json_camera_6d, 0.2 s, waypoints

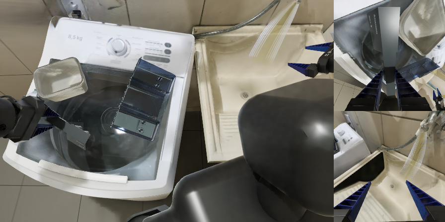R 453 -189 723, -56 -34 76, 74 -61 28, 103. L -330 28 620, 19 6 98, 47 -88 -4, 33. Camera 988, 2 -40 -92
{"right": {"position": [0.453, -0.189, 0.723], "rotation": [-0.369, -0.717, -0.592, 0.742, -0.611, 0.278], "gripper": 0.103}, "left": {"position": [-0.330, 0.028, 0.620], "rotation": [-0.861, -0.470, 0.196, 0.472, -0.881, -0.039], "gripper": 0.033}}

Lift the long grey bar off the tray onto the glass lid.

{"right": {"position": [0.453, -0.189, 0.723], "rotation": [-0.369, -0.717, -0.592, 0.742, -0.611, 0.278], "gripper": 0.103}, "left": {"position": [-0.349, 0.050, 0.662], "rotation": [-0.878, -0.436, 0.197, 0.438, -0.898, -0.033], "gripper": 0.000}}
